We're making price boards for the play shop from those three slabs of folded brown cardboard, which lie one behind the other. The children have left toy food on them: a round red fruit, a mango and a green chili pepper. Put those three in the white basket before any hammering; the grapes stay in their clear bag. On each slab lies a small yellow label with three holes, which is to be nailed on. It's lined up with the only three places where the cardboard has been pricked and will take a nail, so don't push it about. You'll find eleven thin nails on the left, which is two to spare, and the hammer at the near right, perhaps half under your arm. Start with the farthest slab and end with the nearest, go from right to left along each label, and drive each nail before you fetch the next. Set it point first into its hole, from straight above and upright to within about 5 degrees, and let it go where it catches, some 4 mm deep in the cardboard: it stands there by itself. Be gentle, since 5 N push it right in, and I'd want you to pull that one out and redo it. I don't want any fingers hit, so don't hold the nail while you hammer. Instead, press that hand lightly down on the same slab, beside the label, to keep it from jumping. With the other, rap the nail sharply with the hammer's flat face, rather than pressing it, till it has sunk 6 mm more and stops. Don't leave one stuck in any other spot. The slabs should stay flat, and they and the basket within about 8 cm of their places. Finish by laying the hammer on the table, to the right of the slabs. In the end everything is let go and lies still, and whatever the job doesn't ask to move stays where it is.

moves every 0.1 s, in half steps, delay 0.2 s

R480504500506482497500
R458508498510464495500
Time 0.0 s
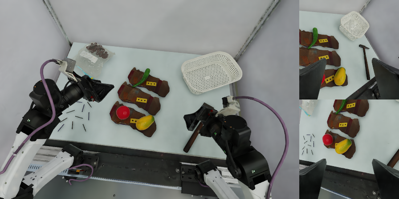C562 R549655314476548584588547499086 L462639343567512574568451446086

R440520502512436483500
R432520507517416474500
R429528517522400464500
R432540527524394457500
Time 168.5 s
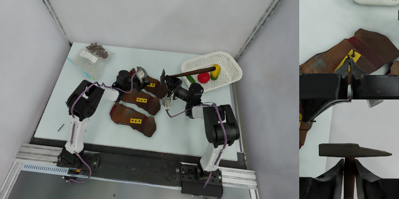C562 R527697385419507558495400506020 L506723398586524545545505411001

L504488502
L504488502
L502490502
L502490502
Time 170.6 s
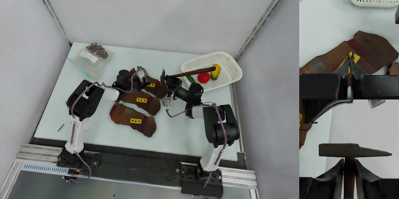C562 R527697385419507558495400506020 L507721398587523544544505410001

L496522498494500503499
L496526498494500503499
L496530496492500505499
L496532496492500505499
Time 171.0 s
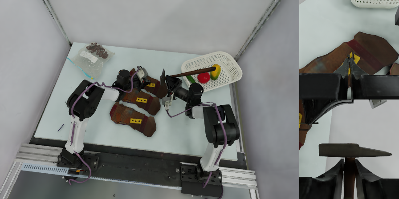C562 R527697385419507558495400506020 L507721398587523544544505411001

L496530498492500503499
L496528498492500503499
L496528496494500503499
L496524496494500503499
L496524496494500503499
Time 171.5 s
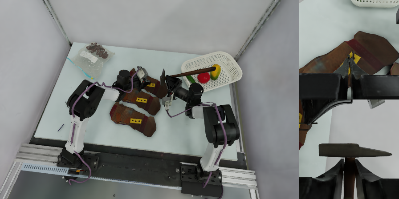C562 R527697385419507558495400506020 L507722398587523544544505410001

L496522496494500503499
L496518496
L496518496494500503499
L496518496494500503499
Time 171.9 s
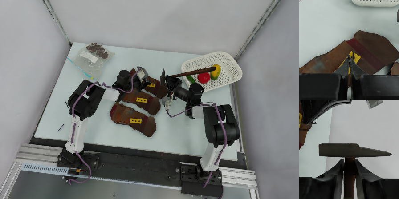C562 R527697385419507558495400506020 L507722398587523544544505410001

L496518496494500503499
L496518496494498503499
L498516498494498503499
L498516498494498505499
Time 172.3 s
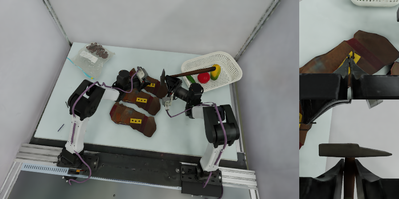C562 R527697385419507558495400506020 L507722398587523544544505410001

L498516498494498505499
L496518496494498505499
L496518496494498505499
L498514496
L498510496496498502499
L498506496
L498502496
L498498496498498502499
L498494498
L498490498
L498486498500498500499
L498488498
L498488498
L498488498
L498488498
L498488498
L498488498
L498488498
L498488498
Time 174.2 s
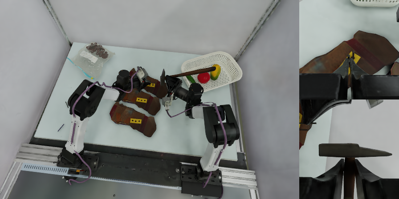C562 R527697385419507558495400506020 L507722398587522543543505410001

L500488498
L502486498
L504482500
L504480500506502497499
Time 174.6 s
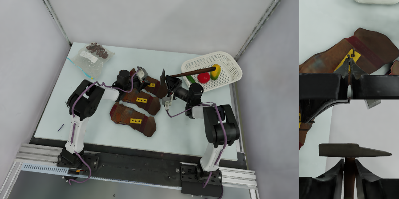C562 R527697385419507558495400506020 L506723398586525544545504411001

L504482500506502497500
L504482502506502497500
L504482502506502497500
L504484504506502497499
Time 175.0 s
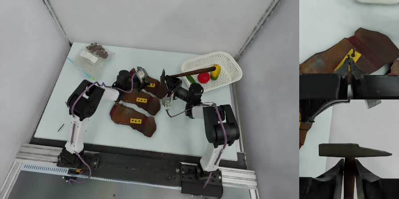C562 R527697385419507558495400506020 L506723398586525545545504411001

L502486504
L502492504
L502496502
L504496502
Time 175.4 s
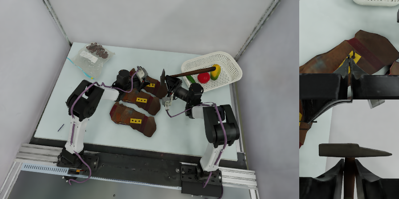C562 R527697385419507558495400506020 L506722398586524545545504411001

L502496502
hold
hold
hold
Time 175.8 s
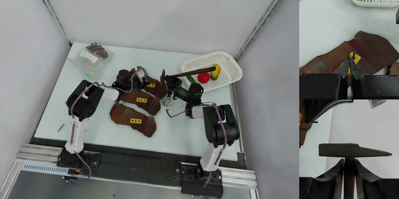C562 R527697385419507558495400506020 L507721398586523545545505411001

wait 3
L498504500
L498506500
L498508500498500500500
L498510500
L498512498
L498514498
L498516498496500502499
L498520498
L496522498494500503499
L496524498494500503500
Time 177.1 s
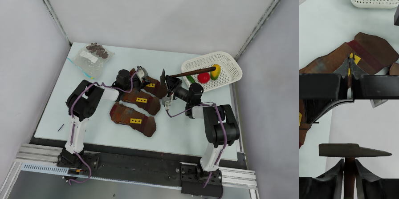C562 R527697385419507558495400506020 L507721398587522544544506410001

L496526498492500503499
L496528498492500503500
L496530498492498503499
L496532498492498503500
L494536499492498505499
L494534499492498505499
L494534499492498505499
L494534499492498505500
L494534499492498505499
L494534499492498505500
L494534499492498503499
L496528498492498503499
L496518500494498503499
L500500500500500500500
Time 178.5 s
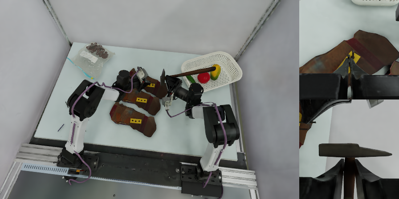C562 R527697385419507558495400506020 L507722398587523544544505410001

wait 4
L498500498
hold
hold
L496502498
L496502498
L496504498
L498506496
L498508496
L498510496498500500499
L498512496
L498514496
L498514496
L496514496
L496514496
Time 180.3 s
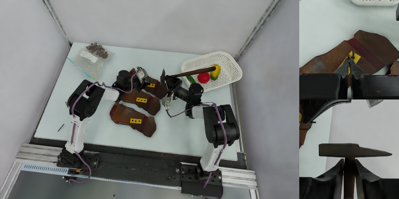C562 R527697385419507558495400506020 L507722398587523544544506410001

L496514496
L496514496
L496514496
L496514496
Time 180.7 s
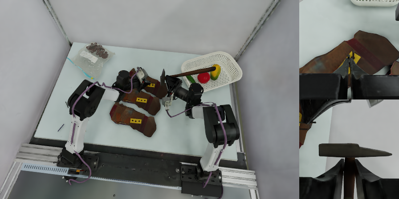C562 R527697385419507558495400506020 L507722398587522544543506410001

L498514498494500503499
L500500500500500500499
hold
L500498498
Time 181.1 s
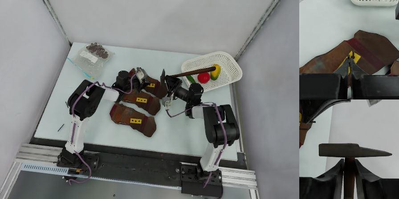C562 R527697385419507558495400506020 L507723397587522544543506410001

hold
L500496498
L500490500
L502482500
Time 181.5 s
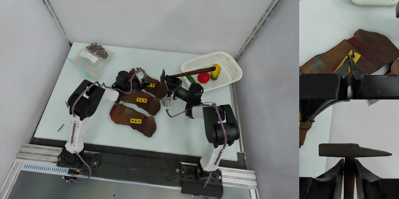C562 R527697385419507558495400506020 L506723397587522544544506410001

L502480500
L502478500504500498499
L502478498
L502478498
L502476500
L504474502
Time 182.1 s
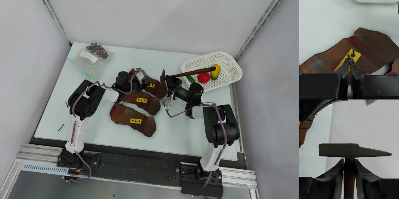C562 R527697385419507558495400506020 L506724397587523544544505410001

L504472502
L504474502
L504474502
L504474502
L504476502
L504476502
L504478502
L504480502
L504486502
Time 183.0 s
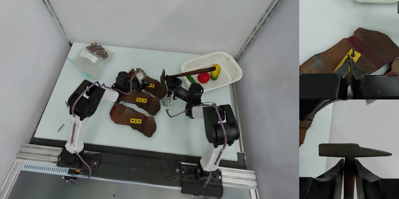C562 R527697385419507558495400506020 L506723397587523544544506411001

L502494502
hold
hold
hold
